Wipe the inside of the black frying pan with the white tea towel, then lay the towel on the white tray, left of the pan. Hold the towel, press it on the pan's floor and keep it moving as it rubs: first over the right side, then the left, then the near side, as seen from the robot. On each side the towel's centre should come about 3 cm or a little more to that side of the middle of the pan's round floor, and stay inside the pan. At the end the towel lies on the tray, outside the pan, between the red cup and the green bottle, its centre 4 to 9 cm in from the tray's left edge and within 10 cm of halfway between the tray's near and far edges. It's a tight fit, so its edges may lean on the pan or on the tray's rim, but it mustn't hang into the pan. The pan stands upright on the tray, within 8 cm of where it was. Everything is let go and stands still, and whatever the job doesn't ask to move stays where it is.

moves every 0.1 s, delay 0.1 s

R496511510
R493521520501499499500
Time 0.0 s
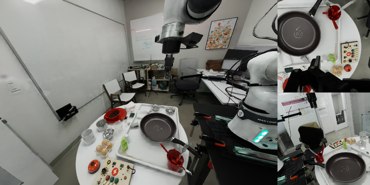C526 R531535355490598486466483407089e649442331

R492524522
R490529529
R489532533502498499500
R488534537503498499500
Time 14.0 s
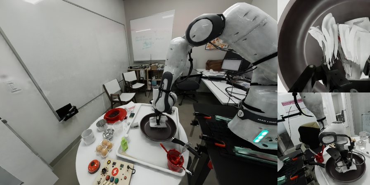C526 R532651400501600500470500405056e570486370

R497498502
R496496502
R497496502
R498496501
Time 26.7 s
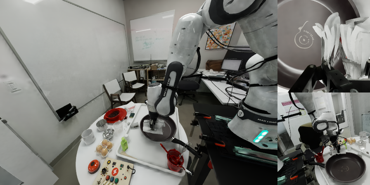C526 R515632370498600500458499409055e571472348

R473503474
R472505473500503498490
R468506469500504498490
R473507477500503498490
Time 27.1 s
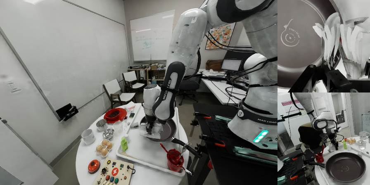C526 R509631361498600500457499410055e569472342

R472509474500503499490
R471510473500503498490
R467511469500503498490
R473510476500503498490
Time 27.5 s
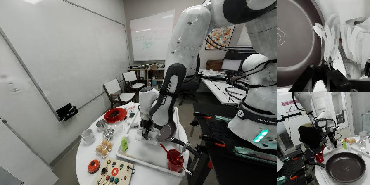C526 R502631352499600500455499411055e567474337

R473520477500503499490
R474529478500503499490
R474535477500503498490
R478545482500502498490
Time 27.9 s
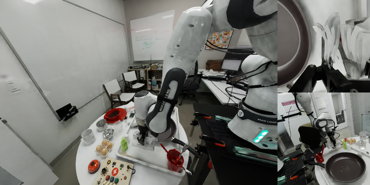C526 R497635345499600500453499412055e564479333

R483550488
R487550494
R489540497
R488534497
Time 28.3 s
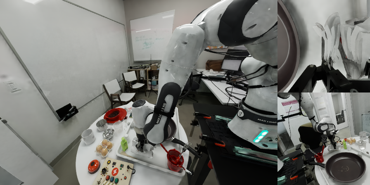C526 R496646342502600500452501412055e560488331

R487529497
R487526496
R488525496
R489523496
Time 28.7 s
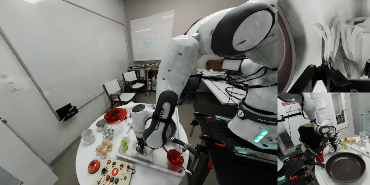C526 R495652342502600501452502412055e557493331

R489519497
R490518497
R490517497
R490518496
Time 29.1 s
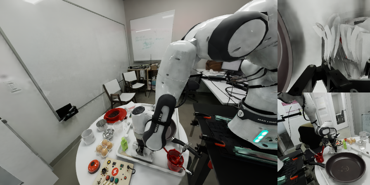C526 R495654343502600501452502412055e556496331

R491519496
R491517496
R491514496
R491512496
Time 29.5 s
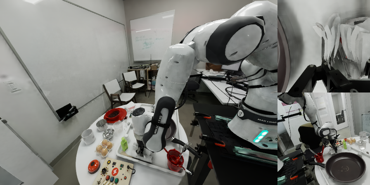C526 R495657343502600501452501412055e556498331

R491510496
R492509497
R495507499
R498504500
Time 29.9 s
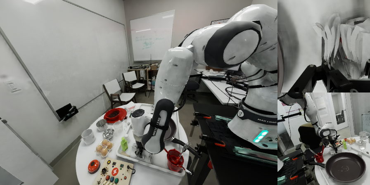C526 R493659342501600500450500413055e555500331

hold
hold
hold
hold
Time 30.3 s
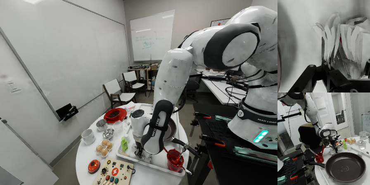C526 R492659342500600500451500413055e555500331

hold
hold
hold
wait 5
R501500500500501500533
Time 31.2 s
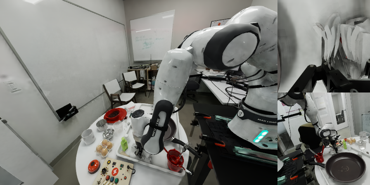C526 R492659342500600500452500412055e555501331

R501500500500501500533
R501500500500500500533
R501499500500500500525
R499498500500500500516
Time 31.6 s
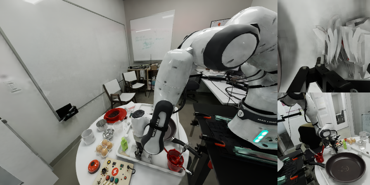C526 R493660342501600500451500413082e555501331

R498496500500500501507
R497496498
R497496498
R498496498
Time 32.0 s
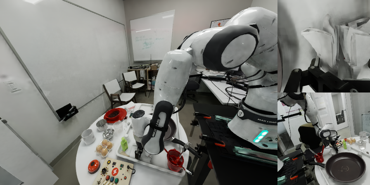C526 R493660342500600500451500413089e555501331

R499496498
R499496498
R499496498
R499496498
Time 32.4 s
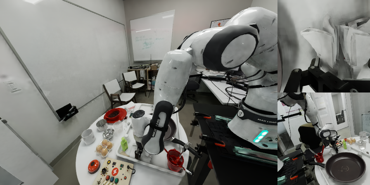C526 R493660342500600500451500413088e555501331

R499492498
R500488498
R502479499
R505471501
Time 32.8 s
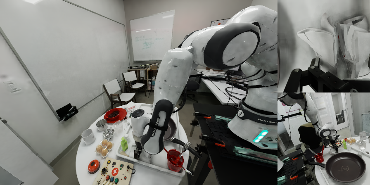C526 R491657341498600499452499413088e556498331

R508456503
R510445503501500497500
R513432504501500496500
R514422505501500496500
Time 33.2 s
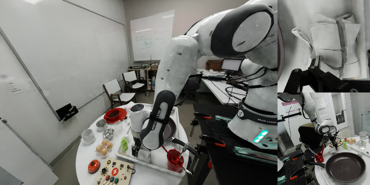C526 R489644340496600499452497412088e560489330

R516420506501501496500
R518422507502501495500
R520446508502501495500
R519470508502502495500
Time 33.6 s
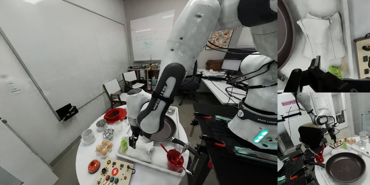C526 R488622340496600498453496412088e567475329

R518490508502502495500
R516501509503502495500
R513504509503502496500
R510503509503502496500
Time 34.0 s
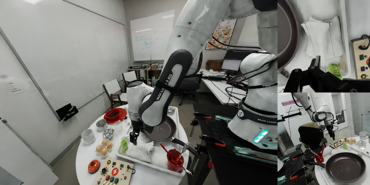C526 R491619340498600498453497412088e571470329

R506501507502502497500
R503500505
R500500502
hold
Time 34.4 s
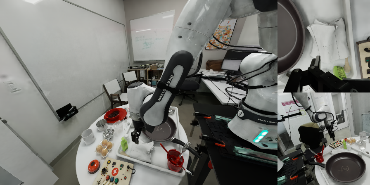C526 R493619342500600500451500413088e571470328

hold
hold
hold
hold
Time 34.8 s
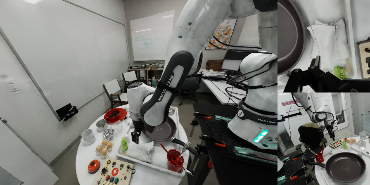C526 R493619342500600500451500413088e571470328

hold
hold
hold
hold
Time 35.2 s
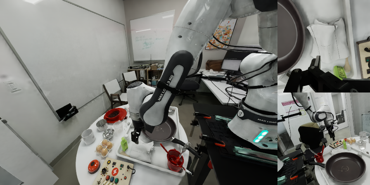C526 R493619342500600500451500413088e571470328

hold
hold
hold
hold
